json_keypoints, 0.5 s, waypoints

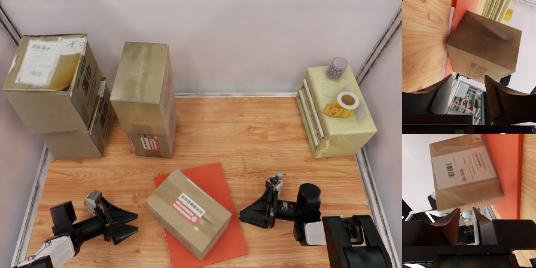R 244 -125 104, 20 97 -13, -21 -9 -97, 26. L 226 204 88, 47 -83 -31, 35 -14 93, 61. Camera -6 -5 1027, 49 1 -87, 0 -100 -1
{"right": {"points": [219.8, -241.2, 119.4, 248.5, -122.6, 126.2, 239.0, -126.7, 81.2]}, "left": {"points": [169.2, 303.2, 125.2, 239.9, 198.2, 126.0, 211.4, 209.7, 51.0]}}

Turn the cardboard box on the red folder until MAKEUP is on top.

{"right": {"points": [158.1, -235.4, 118.1, 192.6, -122.9, 92.5, 184.3, -126.2, 74.6]}, "left": {"points": [241.0, 301.7, 133.0, 313.4, 193.0, 148.7, 285.2, 212.7, 46.8]}}
